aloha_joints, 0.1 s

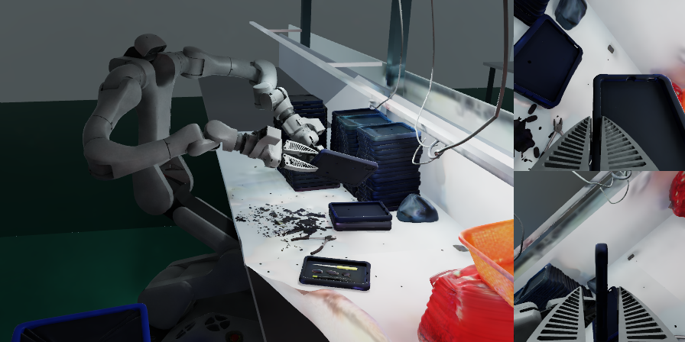R joints -75 -61 -21 -131 106 -11 -31, 616 -83 285, 82 48 -31, 21 -76 -62, 49. L joints 6 45 93 -121 -159 -48 44, 658 3 214, 69 -28 -67, 53 -44 73, 13. Camera 1001 -1668 841, -32 88 -34, 94 34 0
[0.108, 0.779, 1.630, -2.114, -2.779, -0.830, 0.770, 0.11, -1.316, -1.070, -0.360, -2.284, 1.855, -0.188, -0.538, 0.41]

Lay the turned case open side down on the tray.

[0.108, 0.779, 1.630, -2.114, -2.779, -0.830, 0.770, 0.00, -1.302, -1.063, -0.370, -2.274, 1.850, -0.197, -0.542, 0.24]
